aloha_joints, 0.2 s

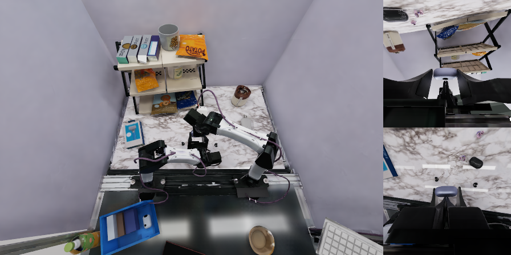R joints 59 99 95 -62 22 50, 230 11 204, 50 14 -85, 10 -99 -10, 0. L joints -78 105 65 -47 -67 103, 236 18 166, 91 17 -38, -12 98 14, 63. Camera -166 47 964, 49 0 -87, -1 -100 0
[-1.366, 1.825, 1.132, -0.812, -1.170, 1.793, 0.60, 1.031, 1.724, 1.666, -1.090, 0.381, 0.876, 0.00]

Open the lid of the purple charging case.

[-1.366, 1.835, 1.146, -0.841, -1.171, 1.771, 0.21, 1.001, 1.746, 1.703, -1.074, 0.351, 0.834, 0.00]
